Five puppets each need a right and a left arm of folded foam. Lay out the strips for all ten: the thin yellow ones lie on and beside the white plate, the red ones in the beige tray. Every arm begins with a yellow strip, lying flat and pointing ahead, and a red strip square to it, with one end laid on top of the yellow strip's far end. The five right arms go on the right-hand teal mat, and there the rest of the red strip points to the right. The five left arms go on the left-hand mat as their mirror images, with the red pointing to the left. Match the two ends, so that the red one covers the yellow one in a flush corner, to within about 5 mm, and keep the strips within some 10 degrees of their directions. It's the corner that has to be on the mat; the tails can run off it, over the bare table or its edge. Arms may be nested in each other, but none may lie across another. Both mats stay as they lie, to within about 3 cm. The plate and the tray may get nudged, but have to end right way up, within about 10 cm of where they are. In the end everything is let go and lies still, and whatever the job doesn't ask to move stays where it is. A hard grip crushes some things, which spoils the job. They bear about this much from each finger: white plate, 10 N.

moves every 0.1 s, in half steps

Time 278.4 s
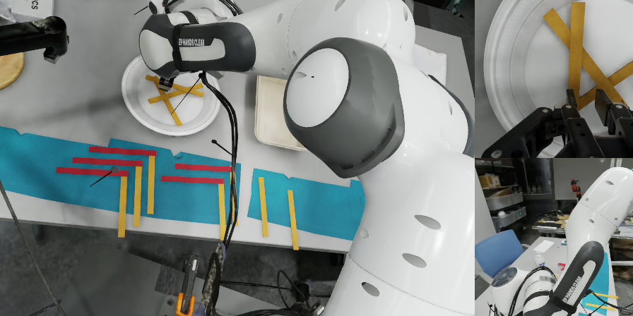C561 R527711383499600496482496402027e564575298

R498522517507502498500
R498522517507502498500
R498522517507502498500
R498522517508502497500
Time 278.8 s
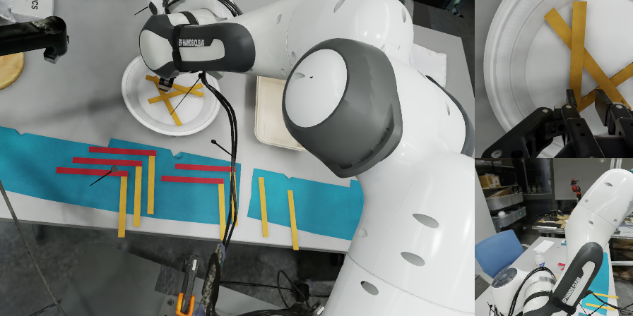C561 R527712384499600496482496402027e563576298

R497520516508502497500
R498518514508502497500
R497518516508502497500
R498516517507502498500
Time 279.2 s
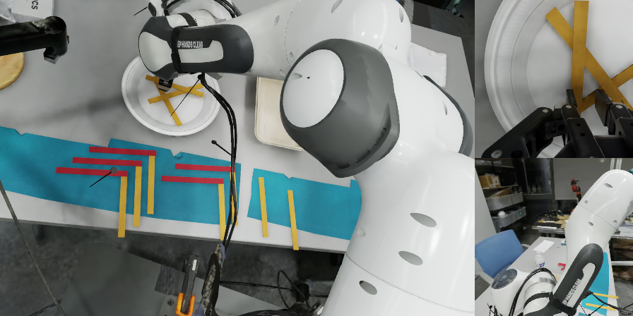C561 R527713384500600497482497402027e563576298

R499516513507502498500
R499512510
R500506506
hold
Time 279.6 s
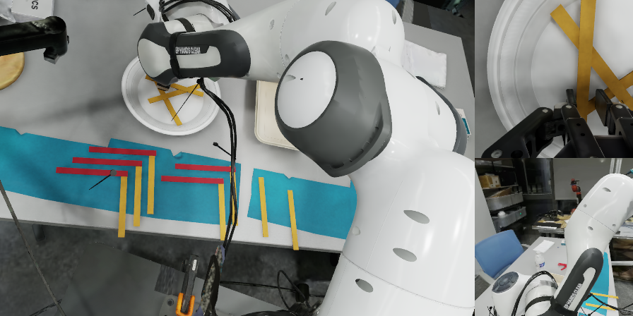C561 R527714386500600500481500402027e563577298

hold
hold
hold
R500500497499500502473
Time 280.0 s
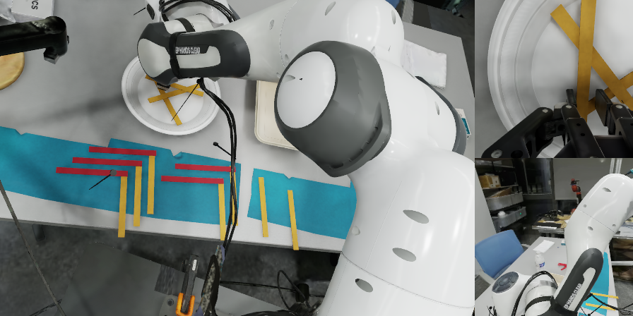C561 R527714386500600500481500402026e563578298

R498502499499500502473
R498502499499500502476
R500502497499500502485
R500502497499500502489
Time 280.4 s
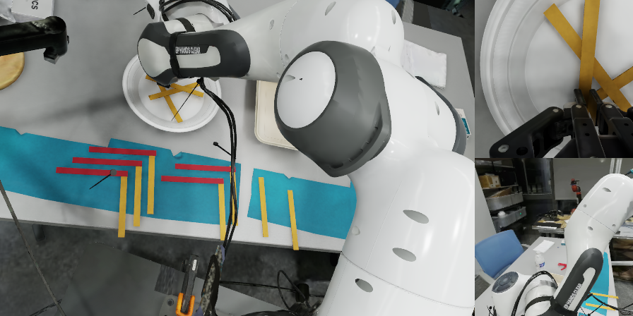C561 R527714386500600500481500402012e563578298

R500502497499500502489
R500502497499500502489
hold
R500478497
R500456497
R509412492499502502490
R517372486500506500490
R543370466498512499490
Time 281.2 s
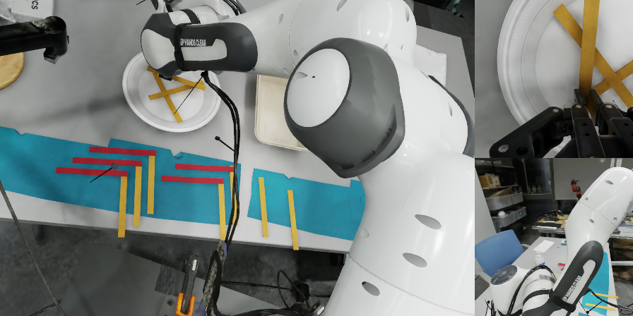C561 R527707388499600502479502402011e564574297

R566384443494518498490
R559418435493516496490
R566448425491520498490
R568466422493522499490
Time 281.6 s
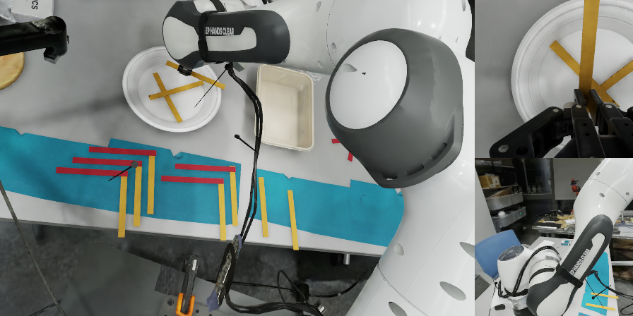C561 R537698384500600501471501404011e569564292

R574474421496526499490
R581474425498528499490
R586474426498528499490
R584472428498528499490
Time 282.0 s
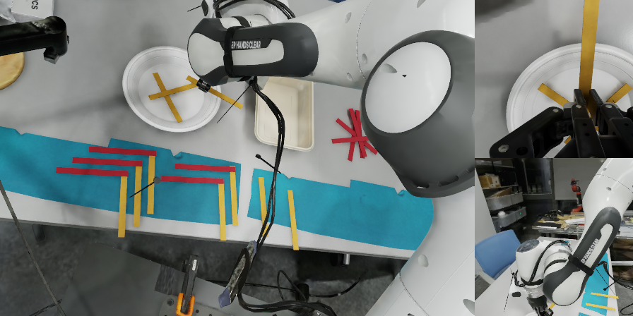C561 R549698376500600499459499409011e574559288

R584470428500528500490
R583470429501530498490
R583470429501530498490
R583470429501530498490
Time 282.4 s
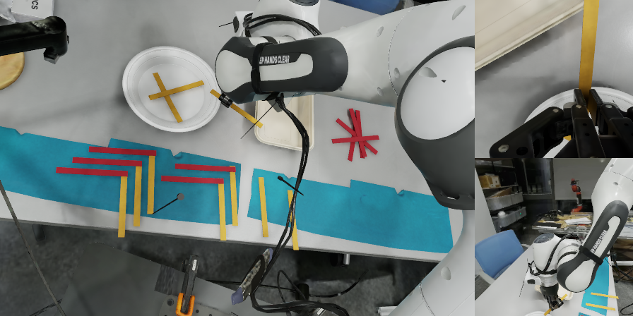C561 R562698369499600499446499416011e578554284

R580470429501528498490
R580470429501528498490
R579472431501528498490
R580472432501530498490
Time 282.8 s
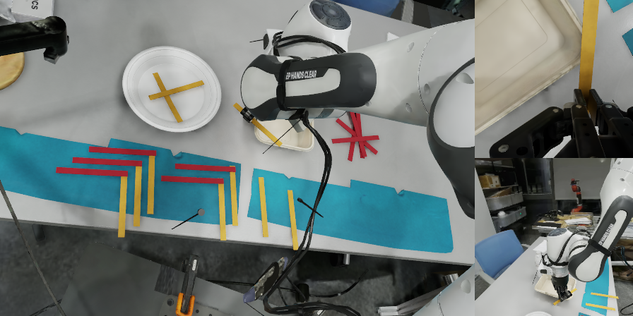C561 R575698362499600500436499424011e582550279

R580472432501530498490
R579472434500530500490
R579472434500528500490
R578472435501528498490
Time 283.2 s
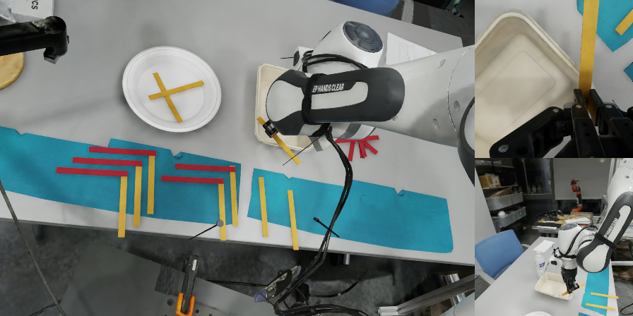C561 R588697354499600499425499433011e586547275

R578474435501528498490
R577474437501530498490
R575474435501530498490
R577474437501530498490
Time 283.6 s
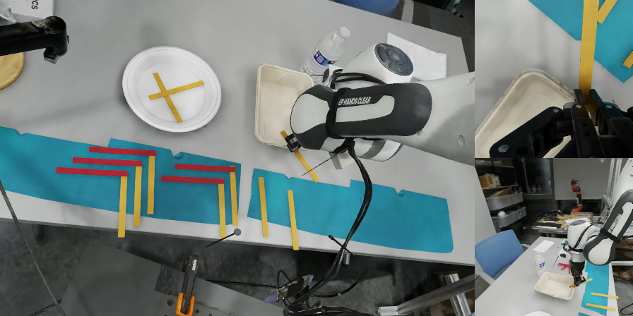C561 R601697347499600500417499444011e589546271

R575474438501528498490
R575474438501528498490
R575474438501528498490
R574476440500530500490
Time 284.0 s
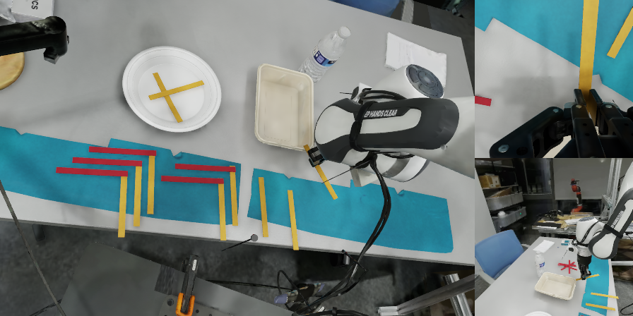C561 R614697339500600499410499456011e593544267

R574476440500530500490
R574476443501530498490
R574476443501528498490
R573476441501528498490
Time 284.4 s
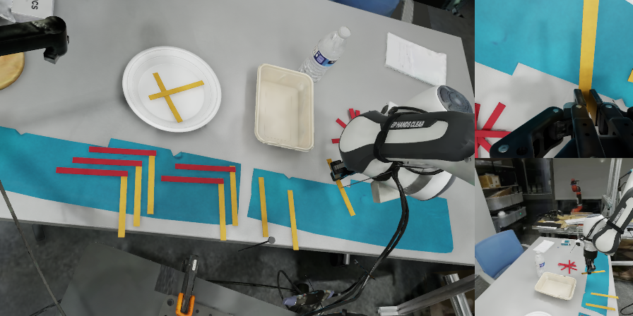C561 R627697332500600499405499469011e597544264

R573478441501528498490
R573482444500528500490
R570496447500528500490
R568510453501528498490
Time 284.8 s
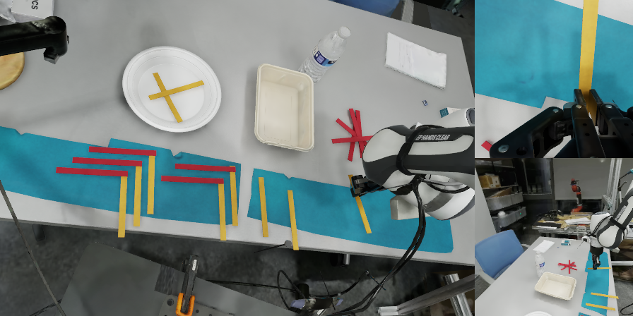C561 R639697323500600499402500482011e600545261

R554532465503526500490
R540550479503522500490
R525550490502516501490
R514550499502510501490
